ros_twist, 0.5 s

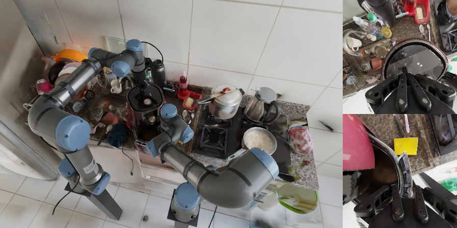R 308 -122 143, 6 7 -100, -41 -91 -9, 38. L 491 74 330, 1 0 -100, -34 -94 0, 0. Camera -301 -312 1227, 59 15 -79, 25 -97 0

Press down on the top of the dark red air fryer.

right_twist: {linear: {x: 0.046, y: 0.012, z: -0.024}, angular: {x: 0.14, y: -0.03, z: 0.01}}
right_gripper: {position: 0.005}
left_twist: {linear: {x: 0.000, y: 0.000, z: 0.000}, angular: {x: 0.00, y: 0.00, z: 0.00}}
left_gripper: {position: 0.000}
